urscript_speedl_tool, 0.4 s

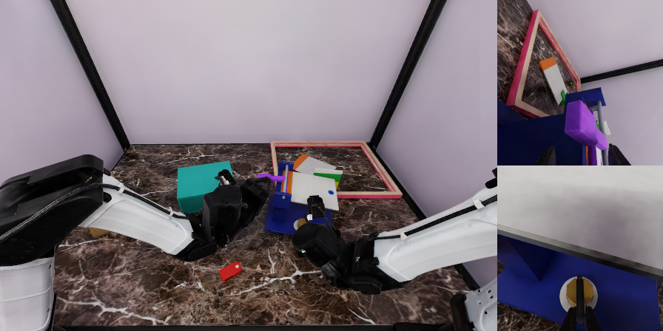R 161 521 345, -5 49 87, 100 -1 7, 6. L 39 425 410, 54 12 83, 28 -96 -5, 42. Camera 581, -1 65 76, 100 1 0

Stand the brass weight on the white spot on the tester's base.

speedl(in_tool([-0.001, 0.000, -0.001, 0.00, 0.00, 0.00]), a=5) # right
rq_move(255) # right
speedl(in_tool([0.000, 0.000, 0.000, 0.00, 0.00, 0.00]), a=5) # left
rq_move(136) # left
